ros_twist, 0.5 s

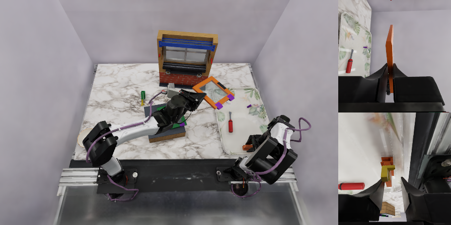R 125 -389 47, -4 1 -100, -100 9 4, 34. L 301 -117 285, 79 -60 -11, 6 -10 99, 10. Camera -167 47 949, 50 -1 -87, -2 -100 0

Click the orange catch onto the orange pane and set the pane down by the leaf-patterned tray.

right_twist: {linear: {x: 0.001, y: 0.001, z: -0.015}, angular: {x: 0.01, y: 0.00, z: 0.02}}
right_gripper: {position: 0.034}
left_twist: {linear: {x: 0.000, y: 0.000, z: 0.000}, angular: {x: 0.00, y: 0.00, z: 0.00}}
left_gripper: {position: 0.000}
